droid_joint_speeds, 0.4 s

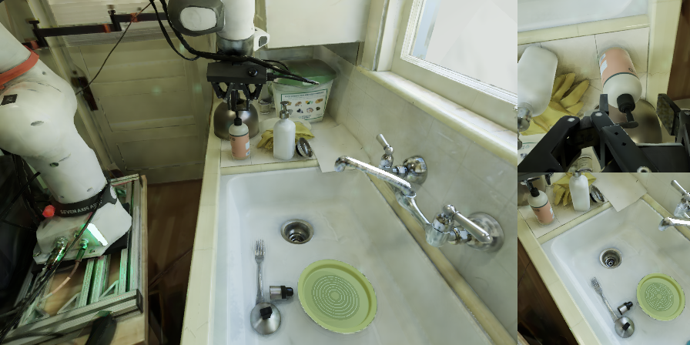R joints 4 -19 3 -147 27 131 -79, 427 116 223, 5 32 -94, -93 36 8, 51. Camera 245 -604 509, 25 77 -58, 94 -34 -5

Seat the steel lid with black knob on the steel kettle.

[-0.12, 0.11, 0.03, -0.01, -0.38, 0.01, 0.19, 0.44]
